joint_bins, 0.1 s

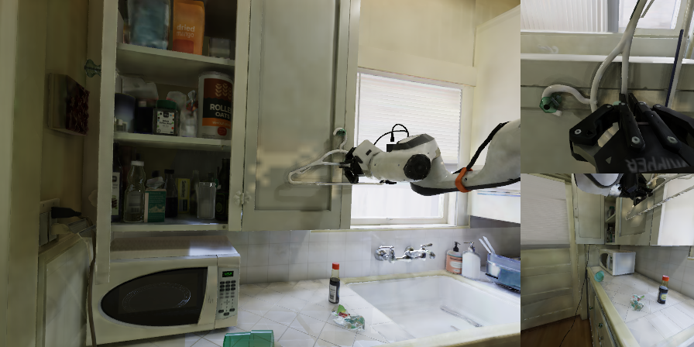R joints 91 -28 -102 -85 -146 172 27, 740 -295 592, 94 -33 3, 2 -2 -100, 6. Camera 104 509 558, 83 -55 -1, -55 -83 4

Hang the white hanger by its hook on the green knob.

128 128 128 128 128 128 127 0
